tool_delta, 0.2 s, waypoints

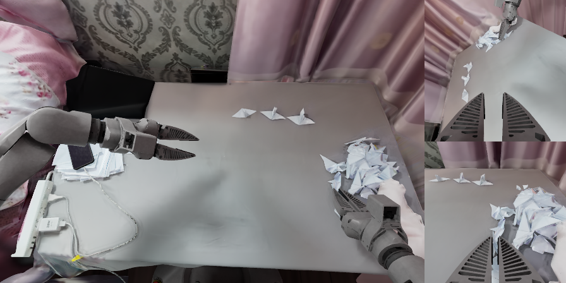R 364 696 188, 0 67 74, 100 0 0, 10. L -81 571 294, 77 62 16, -24 50 -83, 38. Camera 716, -3 88 48, 100 4 0

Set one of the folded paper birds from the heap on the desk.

R511493497501500500499 L499500500501500499499
